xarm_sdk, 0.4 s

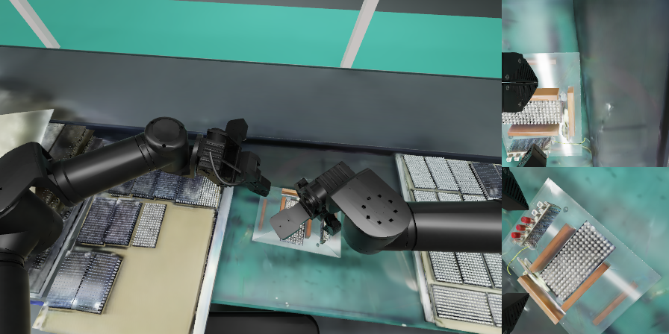R 398 -177 94, 15 -17 -97, 84 54 3, 98. L 454 -38 102, 0 -41 -91, -18 -90 41, 0. Camera 163 -4 740, 50 1 -87, 1 -100 0
right.set_servo_cartesian([397.9, -177.1, 93.7, 178.0, 12.9, 122.4])
right.set_gripper_position(772)
left.set_servo_cartesian([453.9, -37.6, 101.6, 155.9, -4.5, -9.3])
left.set_gripper_position(0)

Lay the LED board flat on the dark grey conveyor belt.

right.set_servo_cartesian([384.6, -165.3, 94.0, 176.9, 18.7, 132.4])
right.set_gripper_position(765)
left.set_servo_cartesian([454.4, -37.2, 102.7, 155.9, -4.5, -9.4])
